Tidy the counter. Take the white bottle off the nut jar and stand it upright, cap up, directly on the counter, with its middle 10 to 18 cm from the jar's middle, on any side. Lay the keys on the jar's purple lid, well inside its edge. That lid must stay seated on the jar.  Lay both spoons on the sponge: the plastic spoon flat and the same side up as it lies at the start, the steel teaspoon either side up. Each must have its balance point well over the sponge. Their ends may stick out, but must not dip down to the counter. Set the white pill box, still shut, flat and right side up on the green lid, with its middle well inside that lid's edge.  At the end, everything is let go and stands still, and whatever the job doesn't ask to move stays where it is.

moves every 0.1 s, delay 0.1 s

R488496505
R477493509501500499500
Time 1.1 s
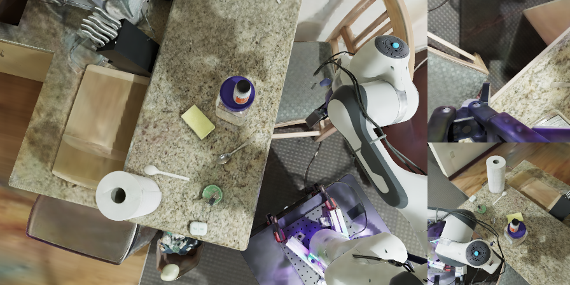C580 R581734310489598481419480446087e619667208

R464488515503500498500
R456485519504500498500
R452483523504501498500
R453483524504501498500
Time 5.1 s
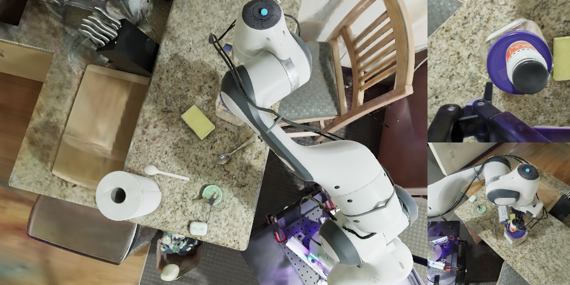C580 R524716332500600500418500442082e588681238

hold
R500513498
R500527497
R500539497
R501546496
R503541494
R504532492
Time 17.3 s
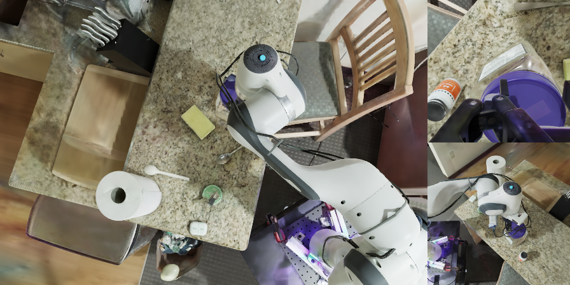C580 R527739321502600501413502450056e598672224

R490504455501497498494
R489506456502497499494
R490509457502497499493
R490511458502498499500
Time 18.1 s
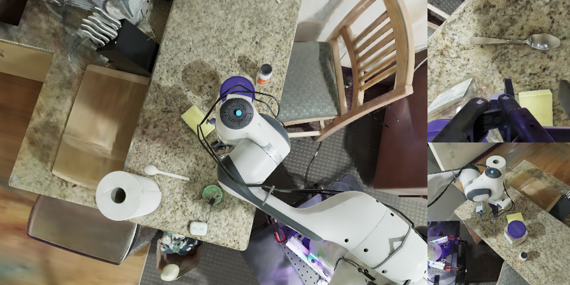C580 R517744296504600501417504445048e603669213

R491521463502497499494
R491521464502497499500
R491521464502498499500
R491520465502498499500
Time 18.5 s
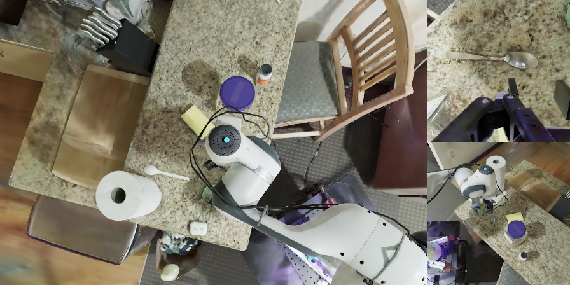C580 R512751283505600502419505442041e605668210

R491520465502498499500
R491520465502497499500
R490520465502497499494
R490521465502497499494
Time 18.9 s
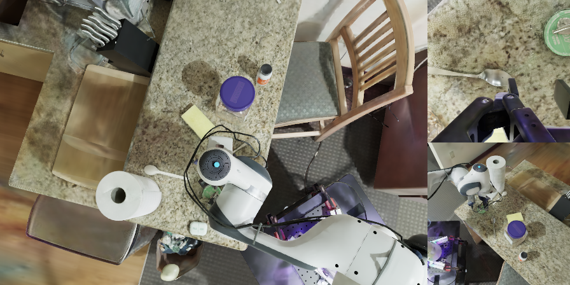C580 R507758271505600503421506439040e605668208

R490520466502498499493
R490520466502498499500
R494513478
R494512481
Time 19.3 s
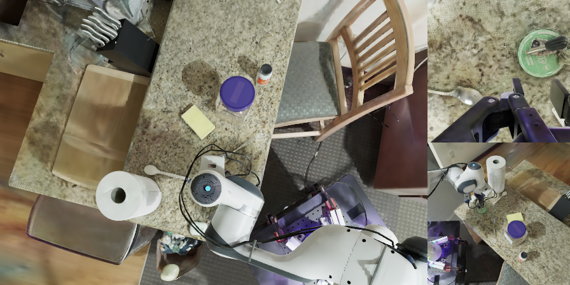C580 R503764260506600503422506437032e604668206

R494511484502499499500
R494511484
R495509489
R495509491
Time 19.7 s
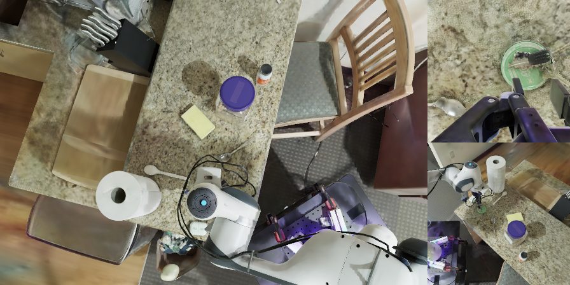C580 R501768253506600504423507436032e604668205

R495508494
R495508494
R495507495
R495507495
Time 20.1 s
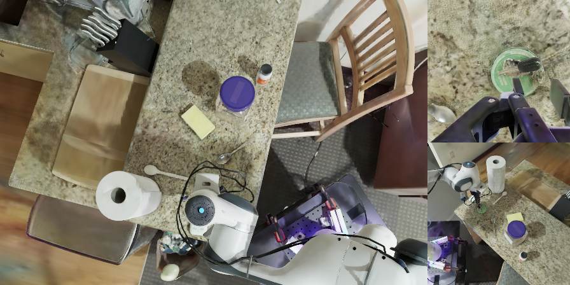C580 R500770249506600504423507436032e603668205

R495506496
R495506496
R496506497
R497505499
